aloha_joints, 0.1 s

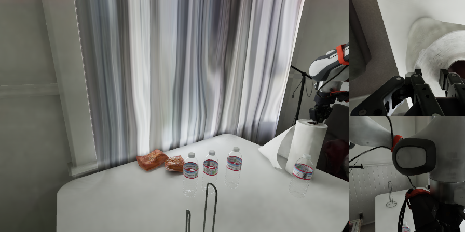R joints -23 5 -22 -112 2 119 -30, 416 -406 267, 0 -1 -100, 26 97 -1, 27. Camera 185 624 547, 78 -55 -30, -58 -82 2
[-0.401, 0.084, -0.385, -1.958, 0.040, 2.072, -0.524, 0.30]

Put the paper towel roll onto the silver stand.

[-0.401, 0.075, -0.385, -1.918, 0.034, 2.013, -0.519, 0.00]
